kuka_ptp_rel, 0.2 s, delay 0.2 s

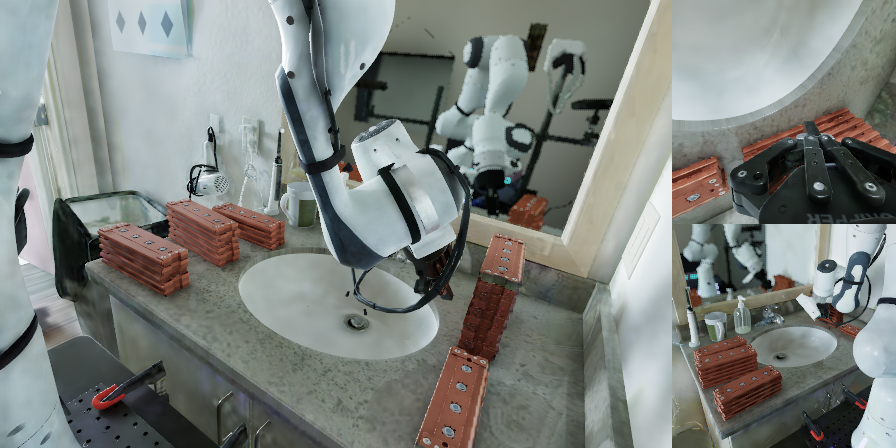R joints -19 18 -15 -129 -74 179 135, 557 -288 55, 42 -37 -83, 90 2 44, 0. Camera -44 -374 401, 81 45 -38, 52 -85 11

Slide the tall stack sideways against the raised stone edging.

PTP_REL {A1 0.55, A2 1.06, A3 -0.77, A4 0.88, A5 -0.77, A6 0.54, A7 1.12}
GRIP(0.3)
